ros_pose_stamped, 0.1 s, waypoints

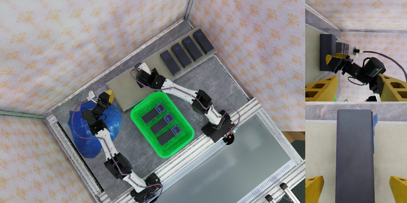R 517 -154 99, 50 -9 -86, -14 -99 2, 85. L 549 76 219, 26 -96 -5, 3 -4 100, 51. Camera 241 35 1424, 10 -9 -99, -66 -75 0
right_pose: {position: {x: 0.5168, y: -0.1542, z: 0.0991}, orientation: {x: 0.962, y: -0.063, z: 0.263, w: 0.030}}
right_gripper: {position: 0.0853}
left_pose: {position: {x: 0.5494, y: 0.0762, z: 0.2189}, orientation: {x: 0.717, y: 0.103, z: 0.084, w: 0.684}}
left_gripper: {position: 0.0512}

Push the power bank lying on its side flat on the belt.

right_pose: {position: {x: 0.5264, y: -0.1515, z: 0.0926}, orientation: {x: 0.957, y: -0.062, z: 0.283, w: 0.018}}
right_gripper: {position: 0.0856}
left_pose: {position: {x: 0.5495, y: 0.0765, z: 0.2195}, orientation: {x: 0.716, y: 0.101, z: 0.086, w: 0.686}}
left_gripper: {position: 0.0522}
